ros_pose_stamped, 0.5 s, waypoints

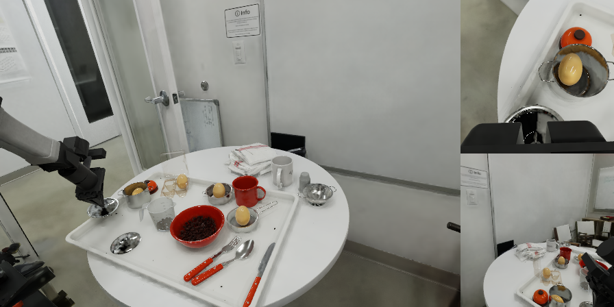R 384 264 93, 48 32 -82, 55 -84 -1, 2. Camera 46 -511 560, 74 51 -43, 52 -85 -12
pose: {position: {x: 0.3836, y: 0.2643, z: 0.0932}, orientation: {x: -0.914, y: -0.272, z: -0.288, w: 0.091}}
gripper: {position: 0.0015}

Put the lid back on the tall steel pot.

pose: {position: {x: 0.4707, y: 0.2532, z: 0.1391}, orientation: {x: -0.937, y: -0.231, z: -0.253, w: 0.069}}
gripper: {position: 0.0000}
